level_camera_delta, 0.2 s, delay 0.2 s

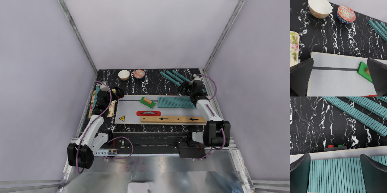R 292 802 586, -9 50 86, 95 30 -8, 89. L -228 758 541, 16 23 96, 90 -43 -5, 100. Camera 979, -2 84 54, 100 2 0

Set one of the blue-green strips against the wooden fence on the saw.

R508549573475431464476
